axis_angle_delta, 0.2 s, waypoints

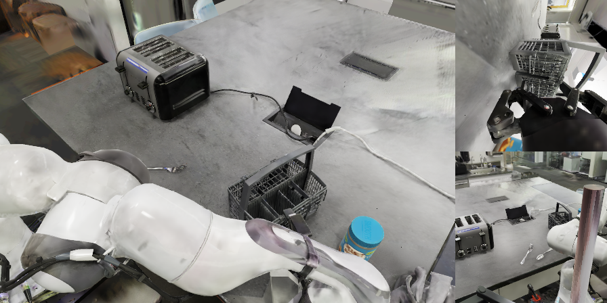R 480 -451 79, 55 81 -23, 7 22 97, 88. Camera 67 -619 765, 52 46 -72, 66 -75 0

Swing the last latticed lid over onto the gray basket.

position: 0.7 0.9 0.0; rotation: -0.58 -0.57 -0.59 1.7; gripper: 8.8
